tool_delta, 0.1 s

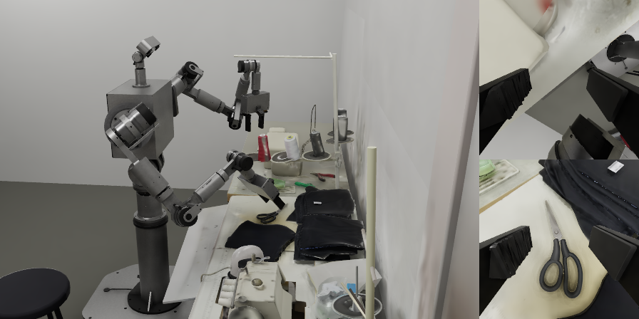R 132 815 1758, 52 76 39, 62 -2 -79, 72. L 71 670 2291, -2 100 2, -76 0 -65, 72. Camera 884, 0 34 94, 100 0 0

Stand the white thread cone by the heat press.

R524485501507506494499 L500500500500500500500
